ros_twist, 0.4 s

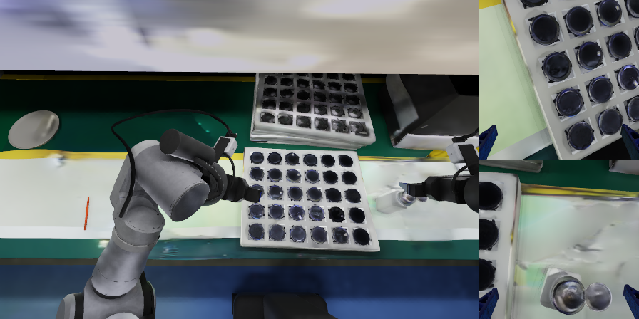R 350 -309 200, 52 -6 -85, 3 -100 9, 103. L 329 197 204, 27 -40 -88, -34 -89 30, 103. Camera 152 199 740, 44 -1 -90, 0 -100 1

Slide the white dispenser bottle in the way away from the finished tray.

right_twist: {linear: {x: -0.031, y: -0.026, z: -0.023}, angular: {x: -0.05, y: 0.14, z: -0.04}}
right_gripper: {position: 0.103}
left_twist: {linear: {x: -0.033, y: -0.039, z: -0.020}, angular: {x: -0.03, y: 0.19, z: -0.06}}
left_gripper: {position: 0.103}
